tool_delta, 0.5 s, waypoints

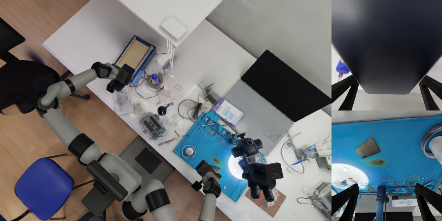R 234 1274 -54, 21 95 23, -74 0 67, 79. L -242 1231 478, 20 93 32, -85 0 52, 85. Camera 1433, 0 98 21, 100 0 0

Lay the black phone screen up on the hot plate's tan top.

R500500500500500500501 L405549576499499498459
